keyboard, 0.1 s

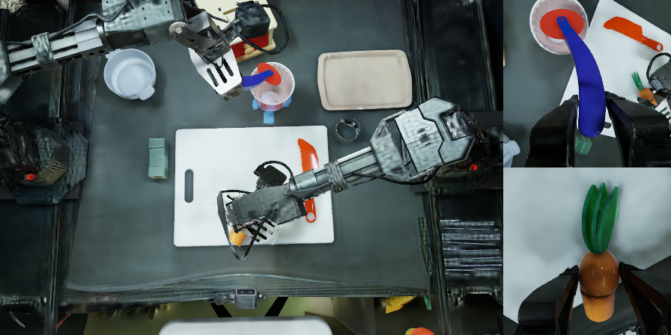R -16 952 65, 1 100 0, 83 -1 -56, 39. L -41 743 309, 33 94 -6, 45 -22 -87, 26. Camera 982, 0 98 20, 100 0 0

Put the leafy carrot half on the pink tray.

R> d10 r10 w1 k2 e1 j1 x39 L> a5 f2 s11 i2 q3 l1 x26
